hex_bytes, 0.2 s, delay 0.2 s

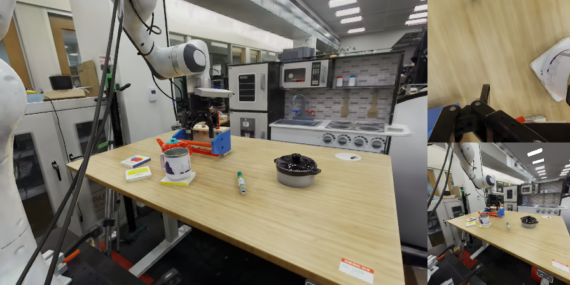R -58 220 783, -1 98 -21, -79 -13 -60, 88. Camera 348, -2 29 96, 100 6 0

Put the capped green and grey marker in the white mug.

8BE78F8517C28758CF00B
